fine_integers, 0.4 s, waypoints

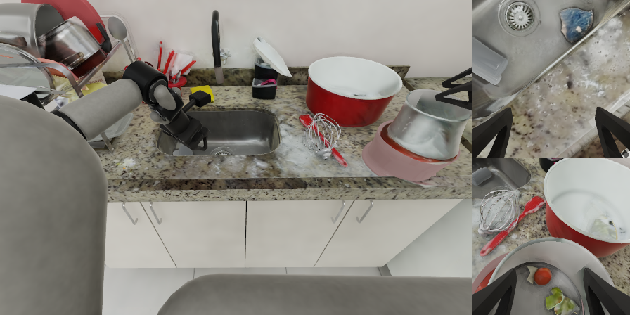R 590 -434 229, 59 61 -53, 77 -63 12, 60. L 556 196 90, 31 -25 -92, -61 -79 1, 74. Base. Camera 65 59 532, 70 3 -72, 2 -100 -2
59042,-43420,22876,-22234,-11414,-13163,5998,55631,19617,8999,27882,-9488,5699,7384,0,0,0

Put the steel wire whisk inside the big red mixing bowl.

59485,-40910,23876,-22185,-11443,-13190,6436,55686,19620,9100,27838,-9499,5758,7370,-41,-25,0
